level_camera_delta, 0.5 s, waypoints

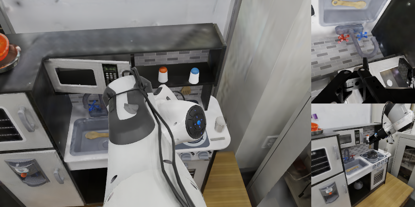R -109 605 507, -56 60 56, -83 -39 -41, 52. Camera 858, 0 74 67, 100 0 0

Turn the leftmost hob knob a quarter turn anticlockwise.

R545582463511526540501
